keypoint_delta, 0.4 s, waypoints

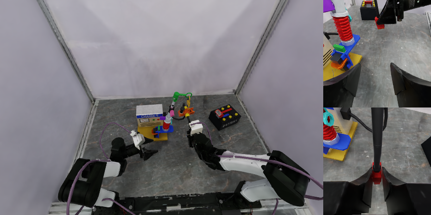R 155 769 456, -21 32 92, 96 -10 25, 18. L -55 762 386, 92 4 39, 39 -2 -92, 66. Camera 893, -1 76 66, 100 2 0

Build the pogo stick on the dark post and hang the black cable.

R450504493500450511466461503 L500500500502499496498500504
